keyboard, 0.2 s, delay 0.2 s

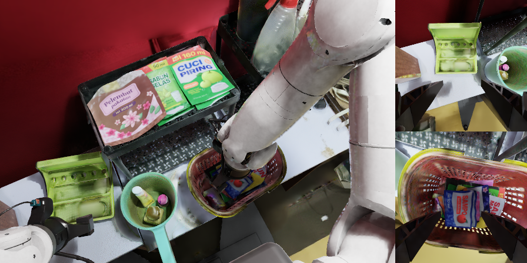R 100 791 213, 0 100 0, 75 0 67, 83. L -301 727 82, -6 94 34, 99 0 17, 89. Camera 907, 0 92 40, 100 0 0

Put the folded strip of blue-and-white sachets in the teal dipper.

R> f5 x29
